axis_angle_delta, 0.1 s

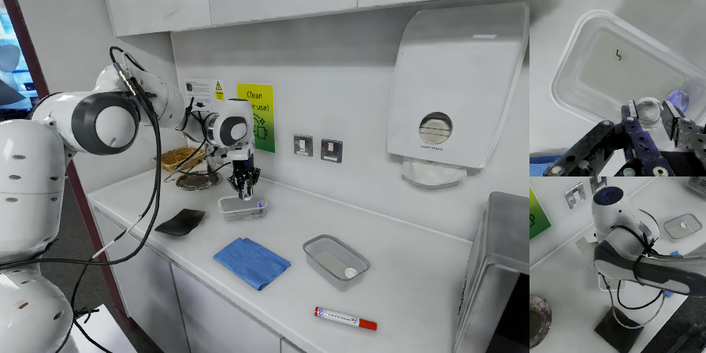R 655 137 83, 0 -1 -100, 99 -13 0, 31. Camera 58 -550 574, 65 64 -42, 69 -73 -4

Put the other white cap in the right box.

position: -0.5 0.0 0.5; rotation: -0.30 0.49 -0.82 0.3; gripper: 0.0
